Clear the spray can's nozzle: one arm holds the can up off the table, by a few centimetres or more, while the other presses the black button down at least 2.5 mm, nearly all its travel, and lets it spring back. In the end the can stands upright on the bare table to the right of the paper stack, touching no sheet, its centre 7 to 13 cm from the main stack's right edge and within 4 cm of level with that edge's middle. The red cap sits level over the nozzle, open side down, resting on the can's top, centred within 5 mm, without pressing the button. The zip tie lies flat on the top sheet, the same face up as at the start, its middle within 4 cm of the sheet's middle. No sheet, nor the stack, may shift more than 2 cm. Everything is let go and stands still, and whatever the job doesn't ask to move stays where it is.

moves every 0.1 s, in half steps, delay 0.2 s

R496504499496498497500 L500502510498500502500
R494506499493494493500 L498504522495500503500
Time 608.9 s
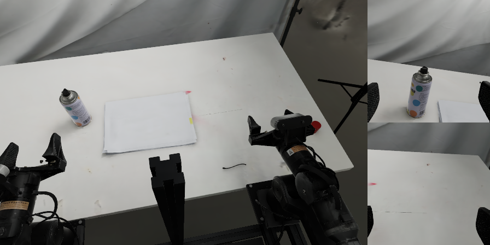C557 R559635343485530594599496517100 L413619314490504599598480510100

R486514497487488485500 L495514546490500508500
R479520494480480478500 L495522566488502510500
R473524493474472468491 L491540586485502515500
R469530490469466461491 L491552598482504517500
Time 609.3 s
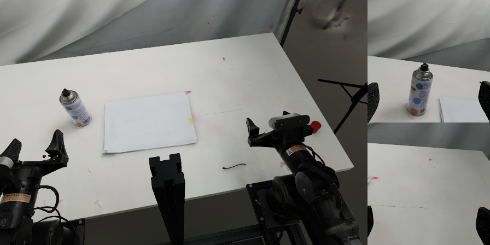C557 R558637343483535592598495520100 L413621318491509599598482511100

R468532486466460456491 L489570594484504519500
R469534484466458455495 L489580587486504518500
R469534480468454455492 L487578575491502515500
R472534478468454455494 L487572565494500511500
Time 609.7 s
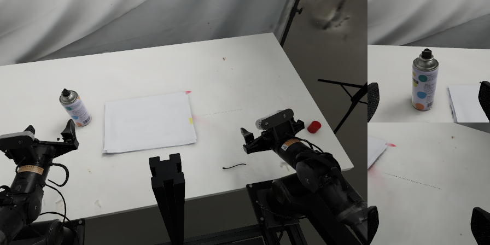C557 R553642340475555580590482540089 L412633334492523597599493510100

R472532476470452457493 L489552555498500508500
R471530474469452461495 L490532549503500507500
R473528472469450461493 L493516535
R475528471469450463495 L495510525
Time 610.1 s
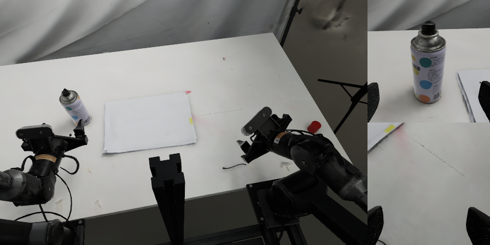C557 R548648336473575561570472566079 L410646343492531595600499509100

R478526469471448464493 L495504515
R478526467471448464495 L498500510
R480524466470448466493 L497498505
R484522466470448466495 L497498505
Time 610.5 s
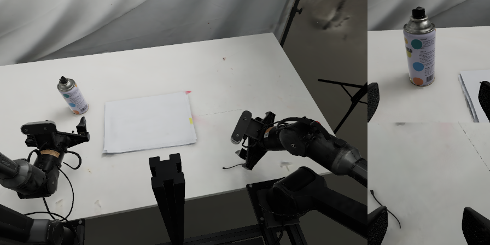C557 R544654330477590536538474589070 L410649347492531595600500509100

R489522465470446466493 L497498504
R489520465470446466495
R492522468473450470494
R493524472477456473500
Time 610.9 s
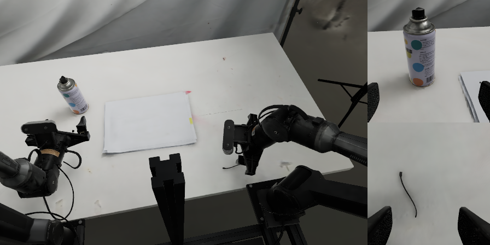C557 R542657325486598517511485598063 L410648347492531595600500509100

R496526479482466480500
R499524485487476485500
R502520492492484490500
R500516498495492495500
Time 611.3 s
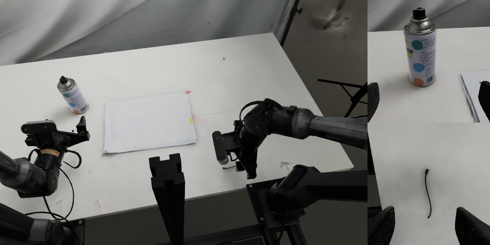C557 R540662321497600502488497599058 L410648347491531595600500509100

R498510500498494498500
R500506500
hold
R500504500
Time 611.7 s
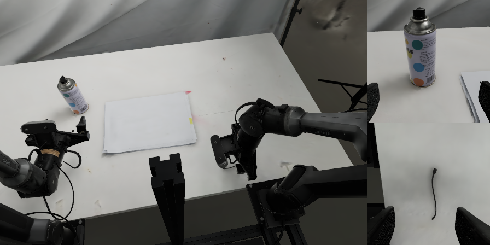C557 R540664320500600499484501599058 L410648347491531595600500509100

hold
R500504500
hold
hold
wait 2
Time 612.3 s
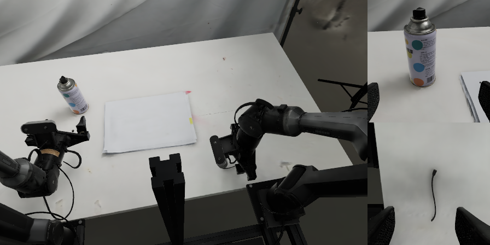C557 R540664320500600499483501599058 L410648347491531595600500509100

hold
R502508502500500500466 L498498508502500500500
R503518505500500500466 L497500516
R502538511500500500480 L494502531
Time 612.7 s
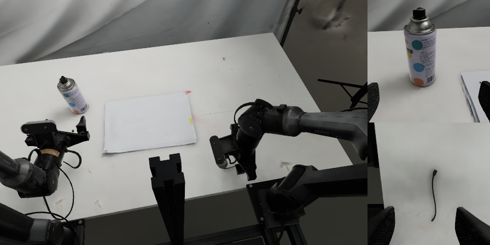C557 R540664320500600499483501598051 L410648348491531595600500509100

R503552517 L489504545
R500556518 L487508556
R500554518 L486512560498498500500
R500542512 L488516563
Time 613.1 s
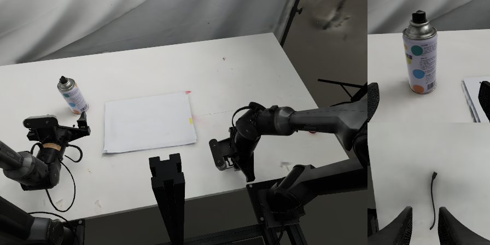C557 R541671321501600498481502598025 L408649353491529595600500510100

R500532508 L486524560494498499500
R499520504 L484534558488498498500
R499514504 L485540556486498497500
R500506502 L483538554486498497500
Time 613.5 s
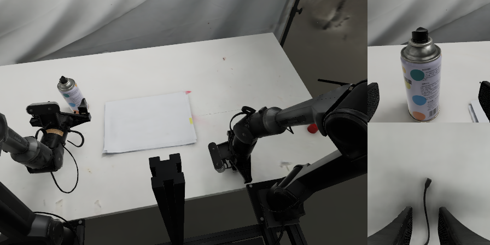C557 R541678323501600499481501598025 L406648365490524597599500510100

R500506502 L484538548486498497500
R500506502 L487536536486498497500
R500506502 L491534527484498497500
R500506502 L490532520484498499500
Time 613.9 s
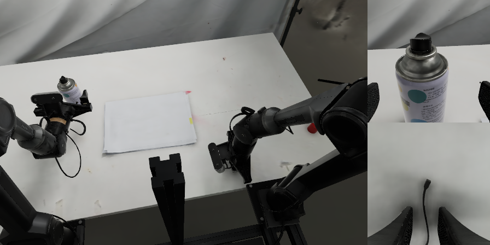C557 R541678323501600499481501598024 L404650375490524597599500511100

R500506502 L491532516486498497500
R500506502 L491530515486498497500
R500506502 L492530511486498497500
R500506502 L493528505486498497500
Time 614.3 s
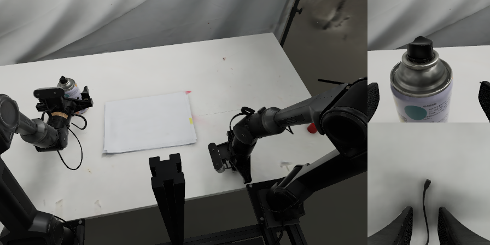C557 R541678323501600499481501598024 L403651381489525596599501511100

R500506502 L491528504486498497500
R500506502 L491528506486498497500
R500506502 L491528506486498497500
R500506502 L494528501486498497500
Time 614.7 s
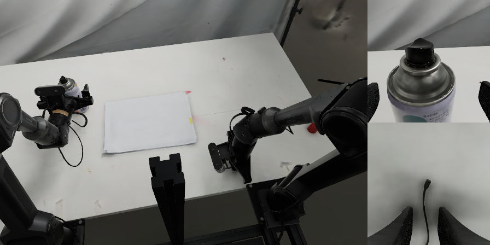C557 R541678323501600499481501598024 L403652383489525596599501511100

R500506502 L495528495486498497500
R500506502 L495526493486498497500
R500506502 L495526493486498497500
R500506502 L497526493486498497500
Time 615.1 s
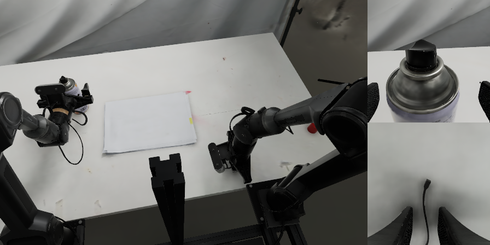C557 R541678323501600499481501598024 L403652384489525596599501511100

R500506502 L497520495488498498500
R500506502 L496514497492500498500
R500506502 L498506498
R500506502
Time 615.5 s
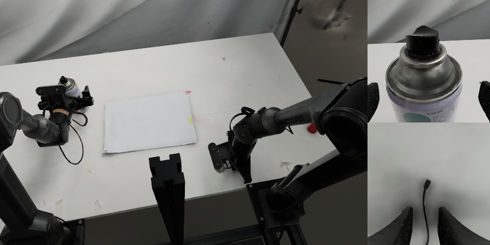C557 R541678323501600499481501598024 L402655383488531595599500512100

R500506502
R500506502 L504498501
R500506502 L504498501
R500506502
R500506502
R500506502
R500506502
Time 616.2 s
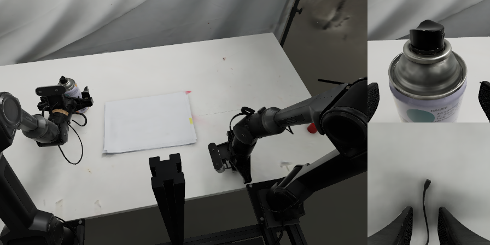C557 R541678323501600499481501598024 L402656383488531594599500512100

R500506502
R500506502 L499498506
R500506502 L498498512
R500506502 L496498518
R500506502 L498500512
R500506502 L497506505500500500487
R500506502 L498510500498500500487
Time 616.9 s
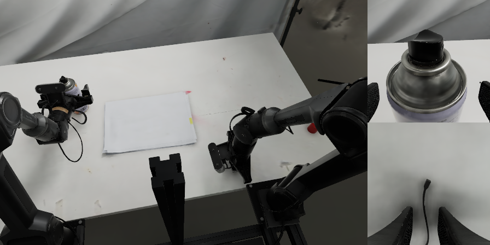C557 R541678323501600499481501598024 L402654385489530595599500512100

R500506502 L498510500498500500493
R500506502 L498508500
R500506502 L498508500
R500506502 L498506500
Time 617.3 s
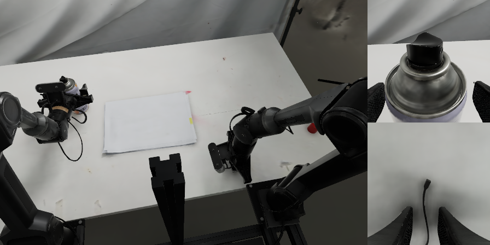C557 R541678323501600499481501598024 L402654385489530595599500511088

R500504502 L498504500500498500489
R500504500 L500500502500498500489
R500504500500502500476 L500500502500500500460
R500504500500502500476 L498498500502500500460
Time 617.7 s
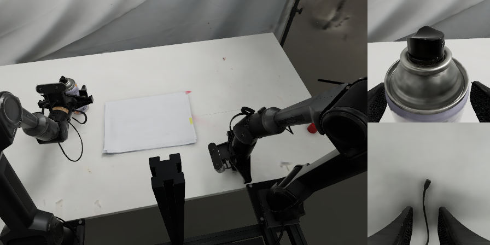C557 R541678323501600499481501598024 L402655385489531594599500512080

R500504500500502500490 L498500500500500500460
R500504502 L500500500500500500460
R500504502 L502500500500500500460
R500504502 L502500500500500500460
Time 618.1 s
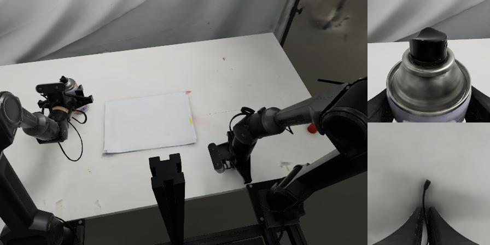C557 R541678323501600498481502598005 L401655385489531595599500512060

R500504502
R500504502
R500504502
R500504502
R500504502
R500504502
R500504502
R500504502
R500504502
R500504502
R500504502
R500504502
R500504502
R499496504 L498494500
R499490504 L498486500
R491470506500504502496 L500470498
R484448511 L502452498500500502490
R456442528502514502496 L506428489502504511490
R431448541502522502496 L511404484504508519490
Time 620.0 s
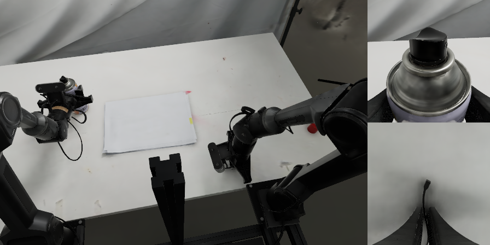C557 R540677323501600499481501598005 L401655385489533594599500512060

R404464554501532504496 L520380473509514536490
R390478560501538504496 L525364466515518548490
R386486563499542504496 L534364454515524558490
R381488564499544506496 L538372442514526564490
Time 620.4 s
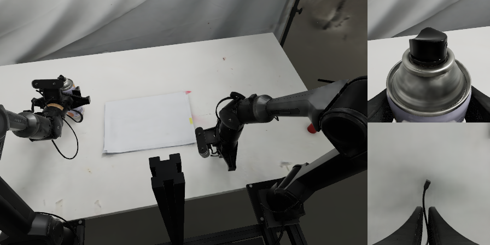C557 R528670331499600501491499600005 L402649379488540591599511508060

R381488564499544506496 L538384434513526568490
R382486562499544506496 L536394430513526570490
R382486562499544506496 L535404427513526570490
R382486562499544506496 L533410425513526570490
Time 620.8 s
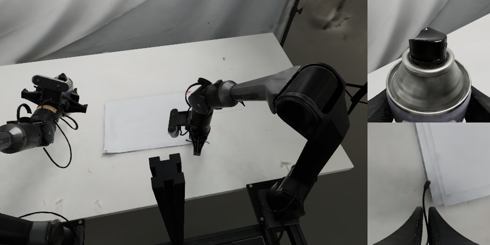C557 R509670343497600502513498599005 L407635368490538592590542493060

R382486562499544506496 L531420425515526570490
R382484562499544504496 L530428422515526570490
R386484561497542504496 L527438424517526571490
R391484558497540504496 L525444423517526571490
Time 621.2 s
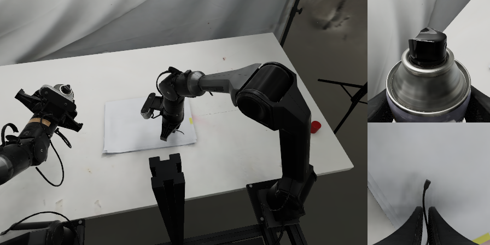C557 R488671354494600504536498593005 L412628354491536593568571478060

R418492545500530502496 L525454427517526569490
R440500533500522502496 L522460429517526569490
R464508519500512500496 L520464441518522563490
R475512513 L516466450517520556490
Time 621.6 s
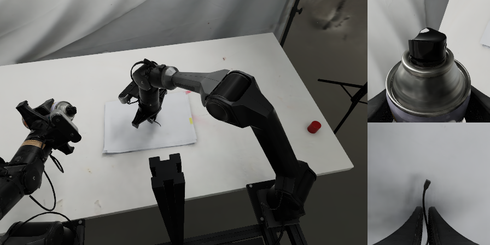C557 R471672364493600505554500584005 L416627340494534594534589470060

R486504507 L513464468518514542490
R491496506 L508460481518510530490
R493490503500502500514 L505456495519506518490
R496490501 L504452503520502512490
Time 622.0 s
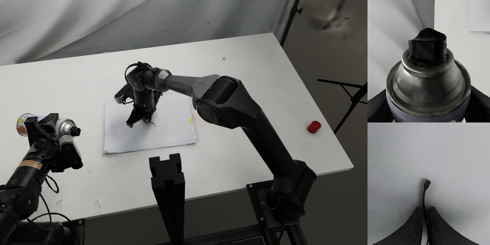C557 R467676366494600504556500583005 L419629331496533594506594467060

R498490500 L501452506521502508490
R498486502502502500491 L500450508519500506490
R498486502502502500490 L498448508521500506490
R498486502500500500495 L500446508521500506490
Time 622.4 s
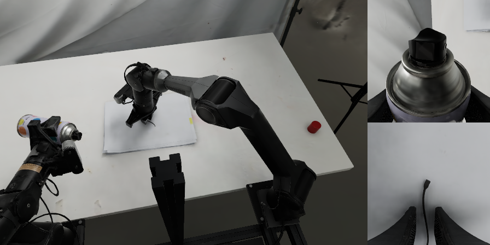C557 R467676366494600504556500583013 L420630330497534594502594466060

R500488502 L498452508520500504490
R500490500 L498464508514498503490
R500494500 L499478504508500502490
R500494500502500500511 L500492502
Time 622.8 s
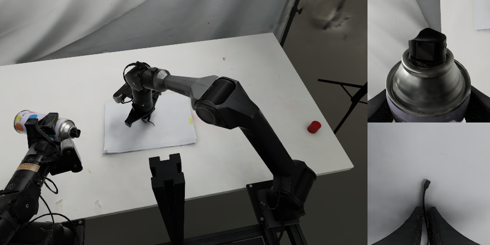C557 R466676366494600504557500582006 L420625331497527596500596473060

R500494500502500500511
R502474498503500505507
R505454497504500509500
R505444495506500511500
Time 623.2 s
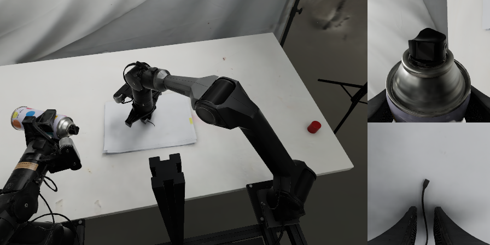C557 R467675366494600504556500583016 L420623331496525597499597475060

R503442496508500512500
R498462498506500509500
R496482499503500507500
R496494501
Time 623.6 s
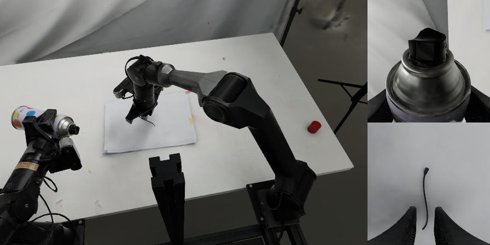C557 R468667365491599507557499583017 L420623331497524597499597476060

hold
R496500499
R496500499
R496498499
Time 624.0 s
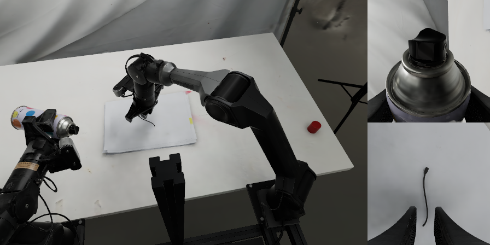C557 R468666365490599508557499583017 L420623331497524597499597476060

R496498501
R498496502
hold
hold
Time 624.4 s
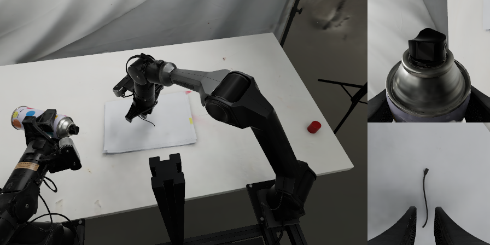C557 R468666365489599508557499583017 L420623331497525597499597475060

hold
hold
hold
R495500497501504504491
R489498496503508507491
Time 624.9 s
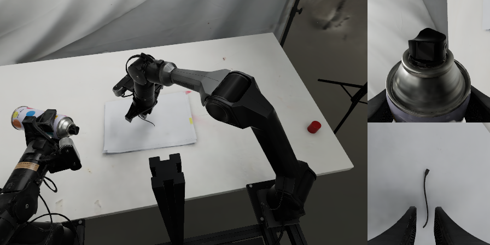C557 R468665365489599508556500583017 L420623331497525597499597475060

R474496489505514515495
R463492482507522524500
R447486471507528536500
R436480465507534544500
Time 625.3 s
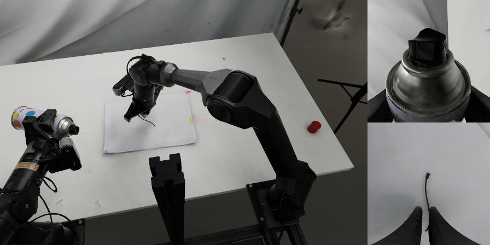C557 R466665365484598511560501580006 L420623331497525597499597475060

R434472460504536552500
R435468457503538556500
R442462452499536557500
R447456451495536558500
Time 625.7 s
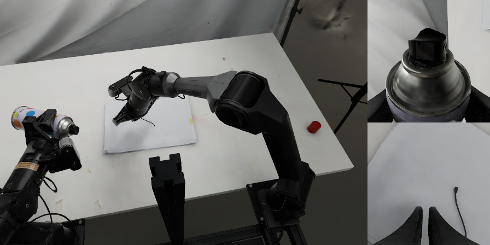C557 R457662359465591520572513569006 L420623331497525597499597475060

R455450448490532559500
R460446445488530561500
R469442441484526562500
R477440442482524560500
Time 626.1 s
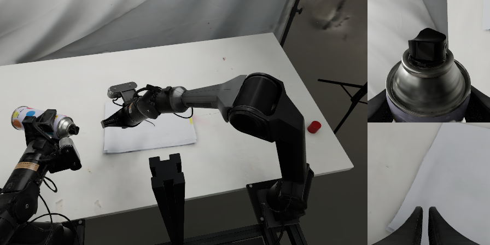C557 R449656350443577527576537553006 L420623331497525597499597475060

R485456460486514542500
R492454458483510544500
R496448448480508547500
R505438436475510556500
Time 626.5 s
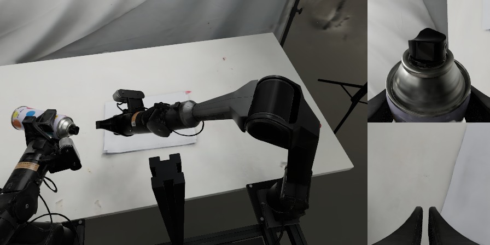C557 R446648342426560531568563539006 L420623331497525597499597475060

R508430430472508560500
R518426432470506559500
R525424434468504559500
R527428438467502555500
